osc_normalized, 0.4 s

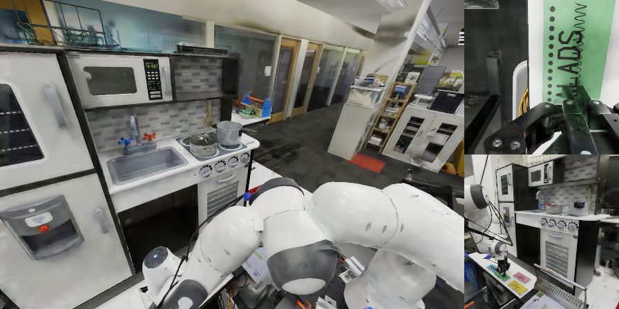R 448 456 25, -2 -2 -100, 100 4 -2, 10. Camera 79 524 907, 66 -58 -48, -63 -77 6

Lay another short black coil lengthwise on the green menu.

[0.001, 0.001, 0.003, 0.000, 0.000, 0.000, 1.00]
